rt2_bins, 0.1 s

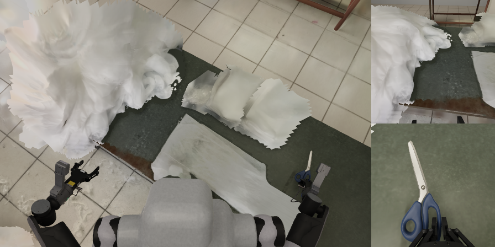R 217 -572 63, 47 -38 -80, -55 -83 7, 7. L 265 425 214, 76 -31 -57, -39 -92 -1, 70. Camera 5 -8 1332, 38 1 -93, 0 -100 -1

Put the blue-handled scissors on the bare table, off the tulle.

0 129 116 127 131 128 105 255 128 128 128 128 128 128 0
